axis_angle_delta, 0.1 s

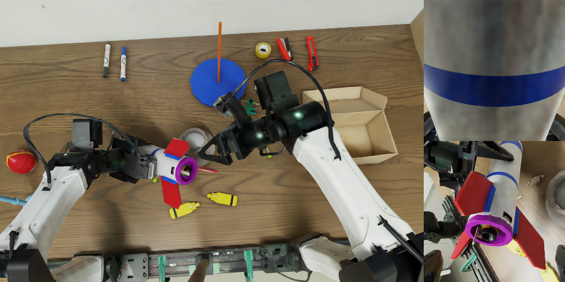R 258 -40 238, 0 80 -60, 57 -49 -65, 84. L 288 149 97, 29 -55 -78, -86 20 -46, 69. Camera 54 -25 835, 34 -2 -94, -7 -100 0

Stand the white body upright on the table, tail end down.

right position: 0.4 0.5 0.1; rotation: 0.29 0.92 -0.27 10.7; gripper: 8.4
left position: 0.0 0.0 0.0; gripper: 2.8
